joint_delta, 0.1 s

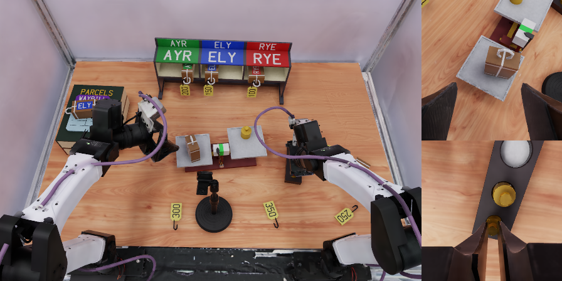R joints 18 79 40 -23 5 10, 275 -230 52, 49 5 -87, 12 -99 1, 12. L joints -11 68 44 -10 43 20, 300 144 185, 48 -78 -41, -83 -55 8, 74. Camera -164 16 965, 50 1 -86, 2 -100 0

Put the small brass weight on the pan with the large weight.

R500491528462499499488 L500500500500500500499
